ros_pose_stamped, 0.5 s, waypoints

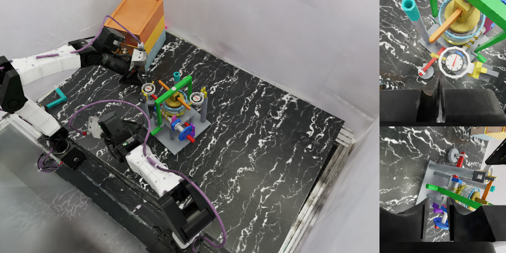R 170 57 187, 47 60 -65, 69 21 70, 30. L 327 154 197, 43 -68 -59, -84 -55 2, 0. Camera -167 -423 1105, 42 31 -85, 60 -80 1
right_pose: {position: {x: 0.1697, y: 0.0571, z: 0.1867}, orientation: {x: 0.468, y: 0.777, z: 0.418, w: 0.050}}
right_gripper: {position: 0.0299}
left_pose: {position: {x: 0.3269, y: 0.1544, z: 0.1971}, orientation: {x: 0.788, y: -0.420, z: 0.392, w: 0.222}}
left_gripper: {position: 0.0000}

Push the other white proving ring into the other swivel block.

right_pose: {position: {x: 0.1696, y: 0.0570, z: 0.1866}, orientation: {x: 0.468, y: 0.777, z: 0.417, w: 0.050}}
right_gripper: {position: 0.0303}
left_pose: {position: {x: 0.3393, y: 0.1356, z: 0.2073}, orientation: {x: 0.779, y: -0.425, z: 0.405, w: 0.222}}
